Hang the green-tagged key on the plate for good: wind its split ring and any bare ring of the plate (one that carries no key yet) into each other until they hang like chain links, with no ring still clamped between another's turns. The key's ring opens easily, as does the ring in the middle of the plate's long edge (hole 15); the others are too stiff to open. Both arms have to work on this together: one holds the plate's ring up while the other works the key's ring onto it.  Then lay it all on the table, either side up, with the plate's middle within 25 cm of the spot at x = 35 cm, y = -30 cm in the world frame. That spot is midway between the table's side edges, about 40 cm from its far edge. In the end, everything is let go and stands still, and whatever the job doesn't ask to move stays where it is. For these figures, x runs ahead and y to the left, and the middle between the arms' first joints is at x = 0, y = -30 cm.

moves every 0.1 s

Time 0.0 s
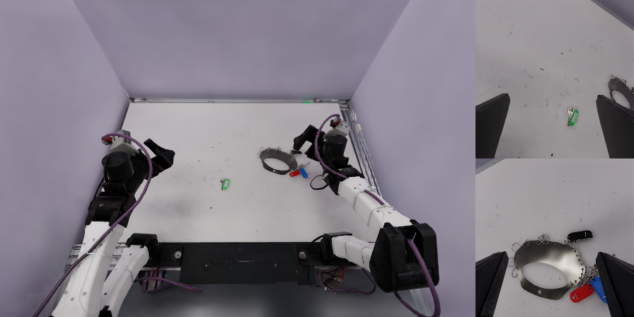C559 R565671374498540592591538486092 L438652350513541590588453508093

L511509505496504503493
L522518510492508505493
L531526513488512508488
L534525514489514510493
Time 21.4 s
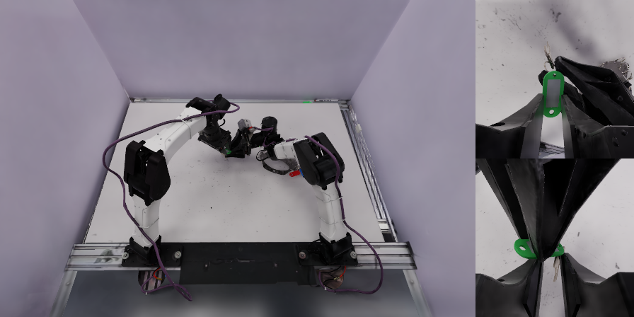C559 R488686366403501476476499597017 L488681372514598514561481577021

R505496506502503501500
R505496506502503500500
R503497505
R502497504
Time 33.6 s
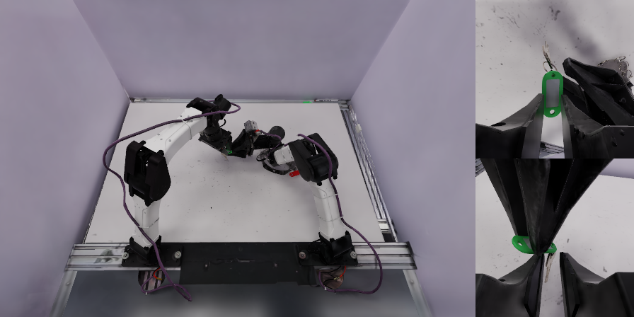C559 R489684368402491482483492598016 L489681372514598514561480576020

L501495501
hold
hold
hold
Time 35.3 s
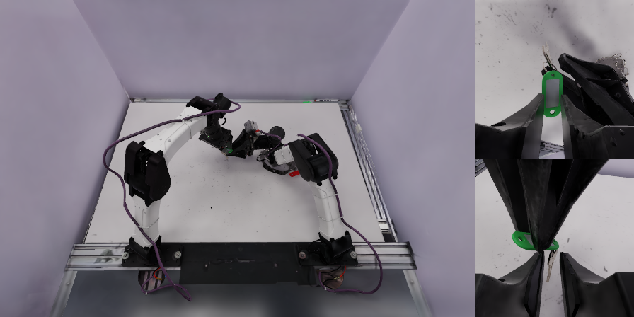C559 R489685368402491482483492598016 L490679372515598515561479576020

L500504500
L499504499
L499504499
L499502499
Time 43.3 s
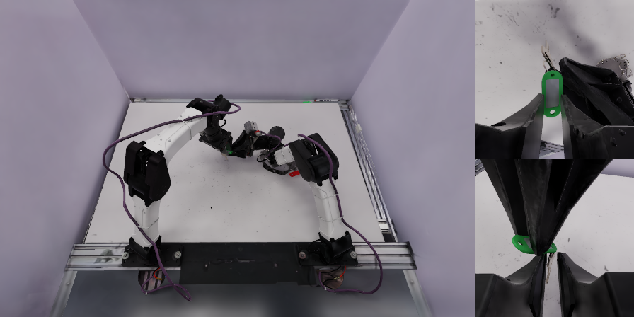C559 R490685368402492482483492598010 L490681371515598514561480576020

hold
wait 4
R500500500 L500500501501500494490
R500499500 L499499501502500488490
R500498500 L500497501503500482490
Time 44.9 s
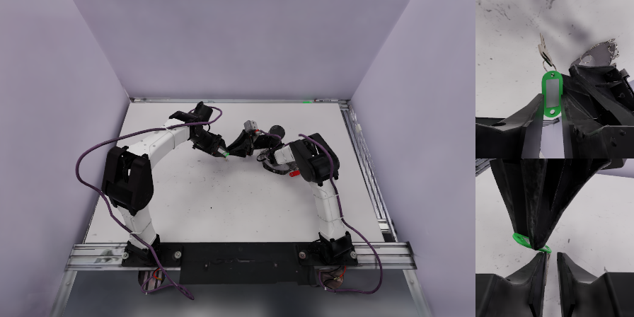C559 R489684368402492482482492598010 L487683370539590517552463577020

L506489505504501495490
L506489505503501495490
L505491504503501496490
L502495502
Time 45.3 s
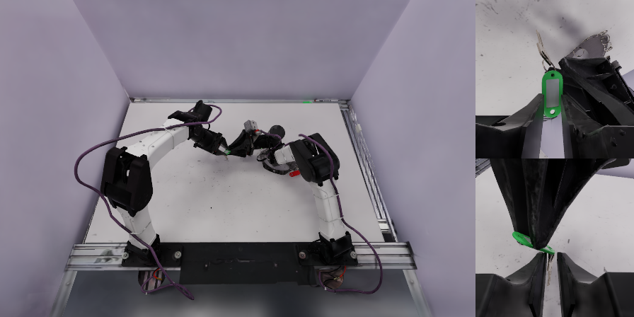C559 R489684368402492482482492598010 L489681371544588519551459575020

L499498501
L498500501
L497500500
L498501500
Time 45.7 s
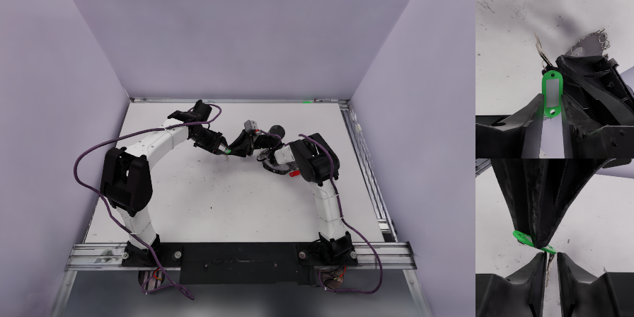C559 R489684368402492482483492598010 L489681371545587519551458575020

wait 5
L499502499506495502490
L500502499512491503490
L501503499517487504490
L505499505522484503490
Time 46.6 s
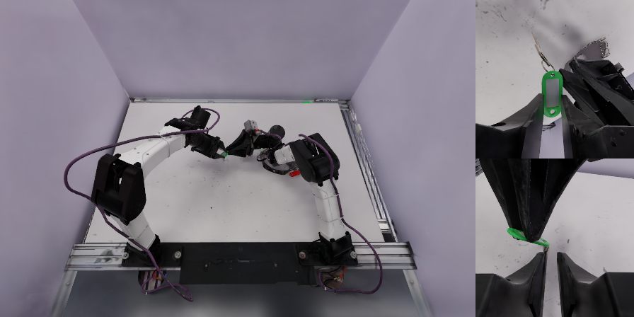C559 R489684368402492482483492598010 L487682368539587529548454574020

L509499510524483502490
L508501513525481502490
L506500516525480501490
L505499517526479501490
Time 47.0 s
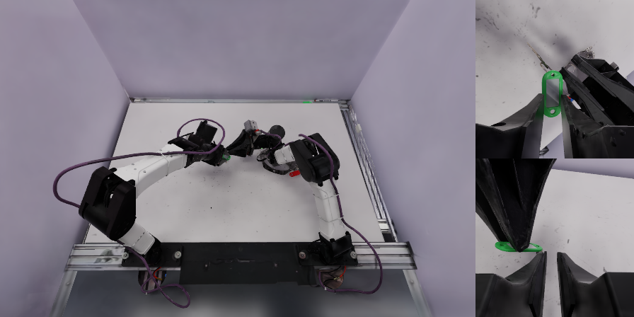C559 R489684368402492482483492598010 L488683367531581550542441569020

L504495518520483500490
L503493518515487499490
L502491517510491498490
L501494513507494497490
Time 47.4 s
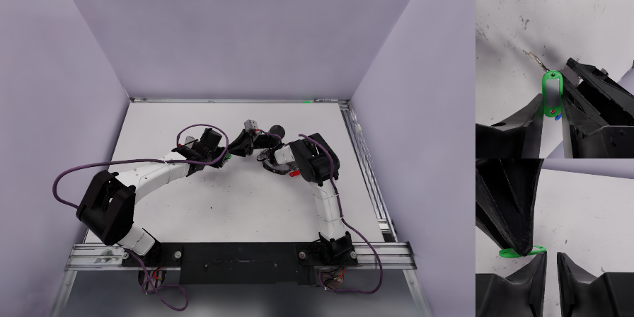C559 R489683368402491483484492598010 L488683369524576561538435566020

R500502497 L502495511506495497490
R500502497 L503496508505496497490
R501502497 L503498505504497498490
R501501497 L502501502
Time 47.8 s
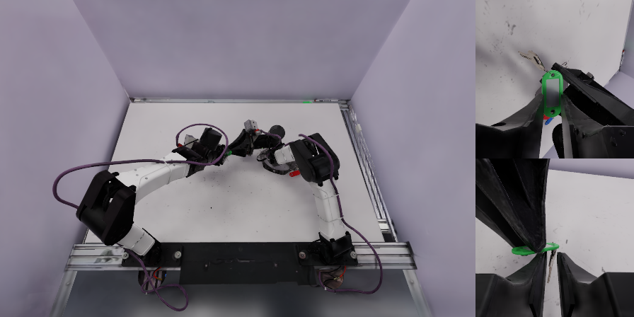C559 R489684368402491483484492598010 L488681371524572566533431564020

R500501498 L502502499
L501502498
L500503498
L500503498
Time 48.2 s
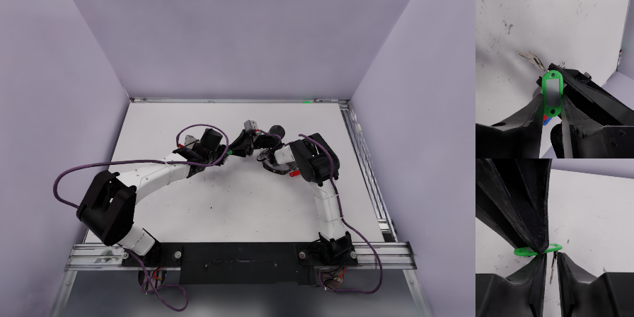C559 R489684368402492482483492598010 L489681371524571566532430563020

L500503498
L500503498
L500503498
L499503499
L499503499
R499501501 L499503499
R499501502 L499503499
R499501502 L499502499
R499501502 L499502499
R499500502 L499502499
R499500502 L500502499
R499501502
R499501502
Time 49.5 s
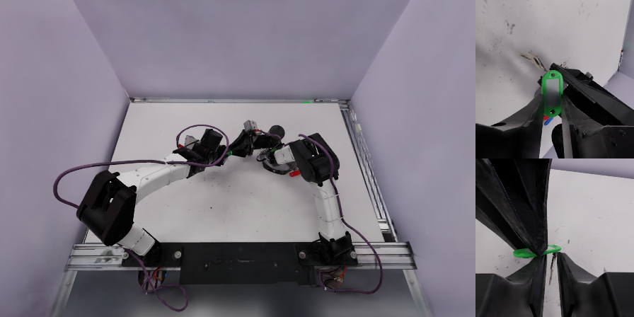C559 R489684368402492482483492598010 L489681371523571566533430564020

R499501502
R499500502
R499500502
R499500502
R500500502
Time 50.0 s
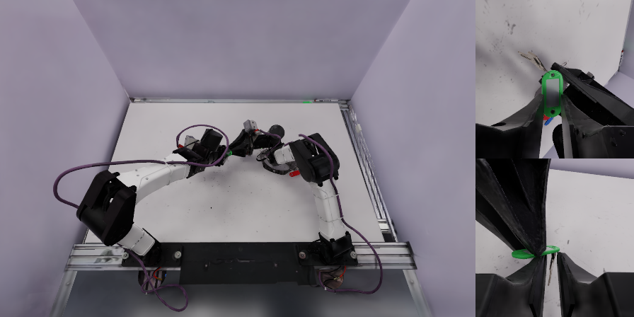C559 R489683368402492482482492598010 L489681371523572566533430564020

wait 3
R500502501
R499502501
R499502501499500500490
R499502501499500500490
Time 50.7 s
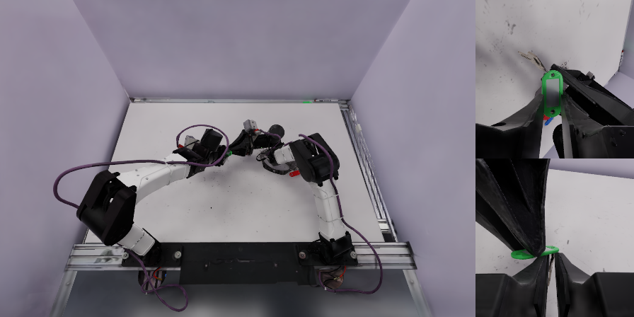C559 R489684368402492482482492598004 L489681371523572566533430564020

R499502501500500500495
hold
hold
hold
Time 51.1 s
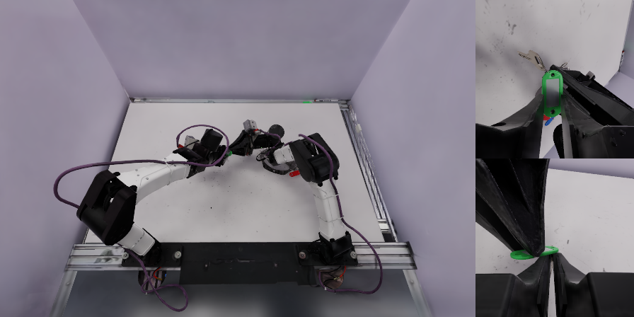C559 R489684368402492482482492598002 L489682371523572566533431564020

hold
hold
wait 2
L500499500500501500514
L500499500500501500513
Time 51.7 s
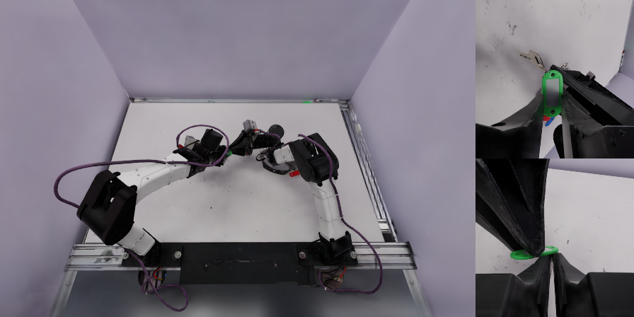C559 R489684368402492482482492598002 L489682371523572565533431564025

L500499500500501500512
hold
L499499501
L499499501
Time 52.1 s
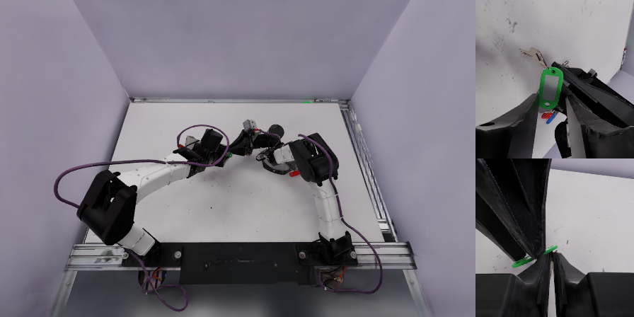C559 R489684368402492482482492598002 L489682371524572565534431564031

L499498501
L497491494
L496484487
L482479485
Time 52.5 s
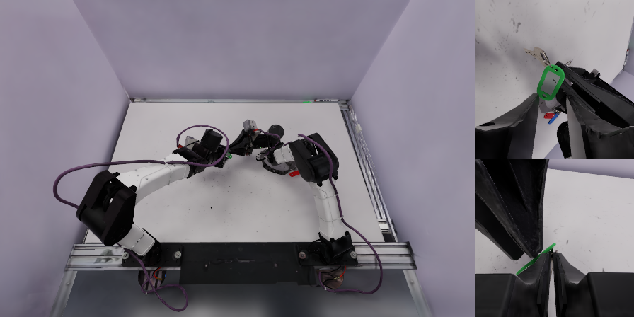C559 R489684368402492482482492598002 L488681369524573564535432565031

L469473485
L470478488
L478495490500506503500
L492509491498513506500
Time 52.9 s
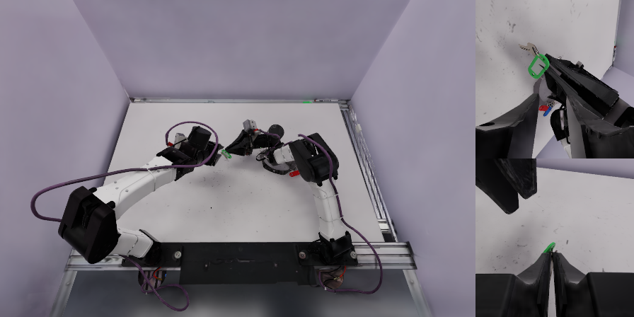C559 R489684368402492482482492598002 L482673367526570567535429561031

L500517491498520508500
L502516492499523509500
L502516494501524509500
L503514495503525508500
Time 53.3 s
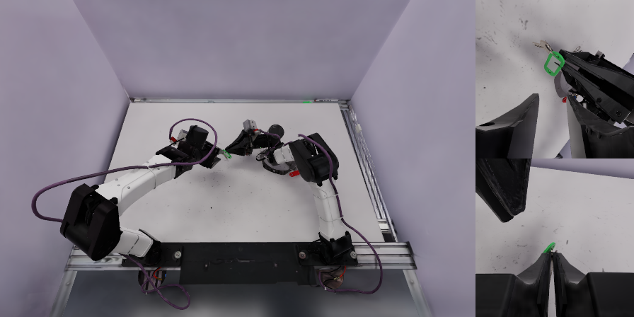C559 R489684368402492482482492598002 L483677365532573560552434553031

L503511497504526507500
L504510498506526506500
L503509499507526506500
L504507499508526505500
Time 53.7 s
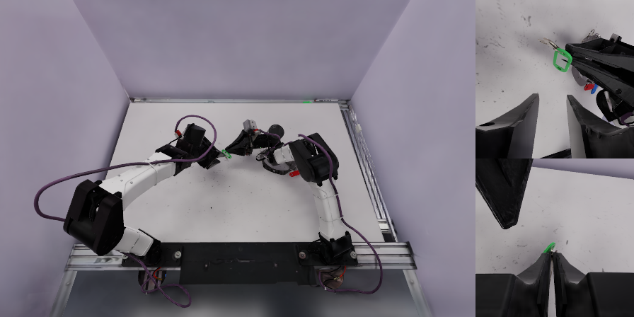C559 R489684368402492482482491598002 L484679365541574553568436537031

L503506499509526504495
L503506500509526504495
L502506500510527504495
L502506500511527503500
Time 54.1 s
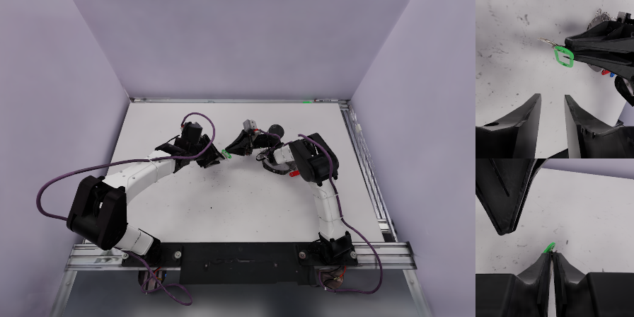C559 R489684368402492482482491598002 L485681365549573547577439516027

L502504501512526502500
L502502502513526501500
L502502502514526501500
L501502502514526501500
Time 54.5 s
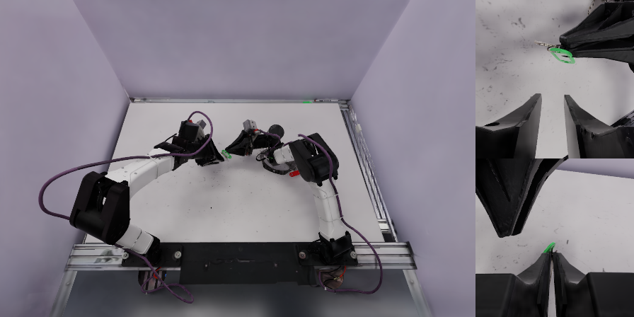C559 R489684368402492482482492598002 L485683365557571542580441492026

L501501503515526501500
L500500503516526500500
L501499504517525499500
L501497505518525498500
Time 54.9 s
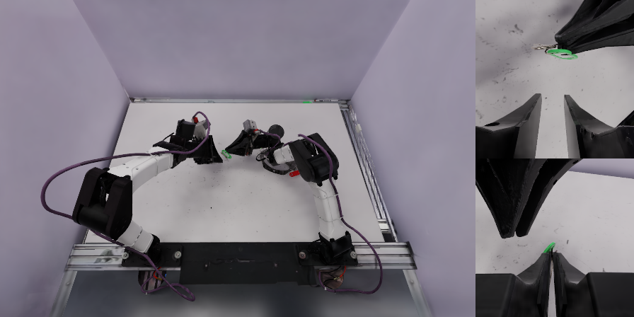C559 R489684368402492482482492598002 L485684365564568536577445467026

L501497505519525498495
L500497505519525498500
L500497505520524498500
L500496506521524497500
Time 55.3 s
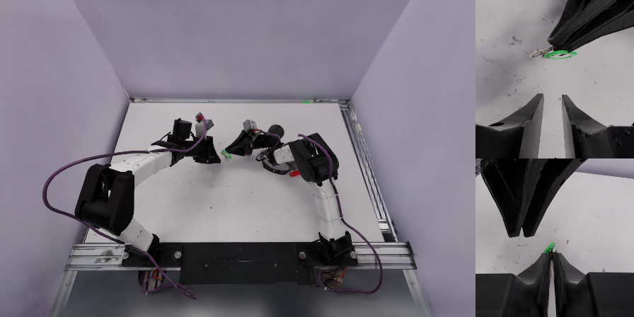C559 R489684368402492482482492598002 L484684366571563532568452444022

L500495506521524496500
L500495506522523496500
L499495506522523496500
L500493506523523495500
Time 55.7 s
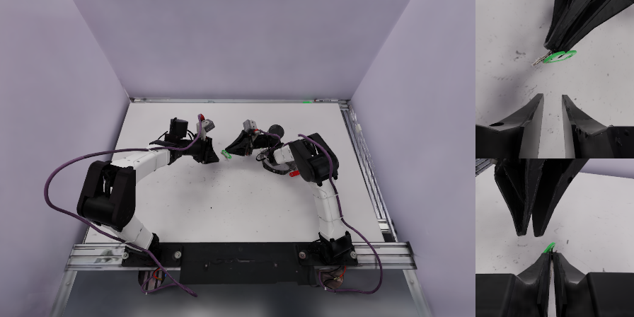C559 R489684368402492482482492598002 L483684368577557528554463424022

L499493506523522495500
L499493506524522494500
L500491506525521494500
L500490506525521494500
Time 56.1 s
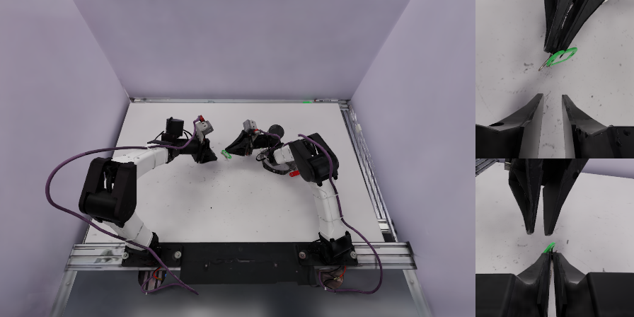C559 R489684368402492482482492598002 L482684369583550524539479410022

L499490505525520493495
L499490505525520493495
L498489505526519492495
L499489504526519492500
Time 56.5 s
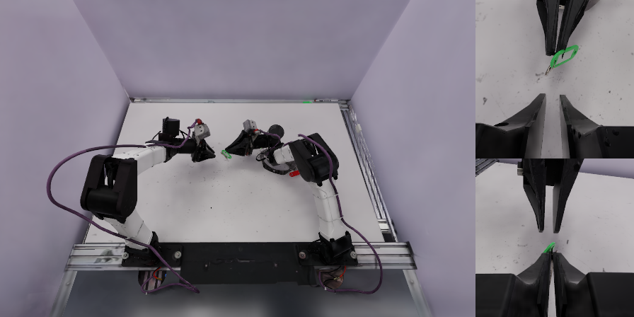C559 R489684368402492482482492598002 L481683371588542521523499403017

L500489502520515493500
L501491500513511494500
L502492498507507495500
L502493498504505496500
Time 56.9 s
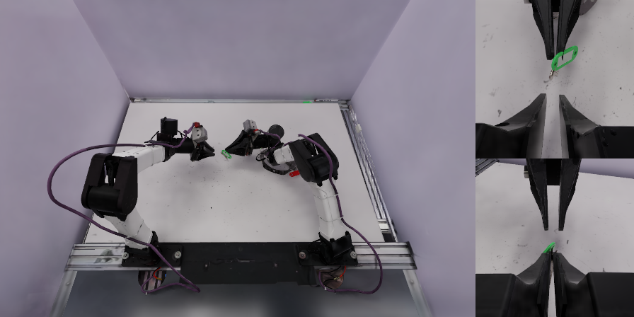C559 R489684368402492482482492598002 L481682371591537518515511402016

L501494498502503496500
L501495498501503497500
L500496499500502497500
L500498498
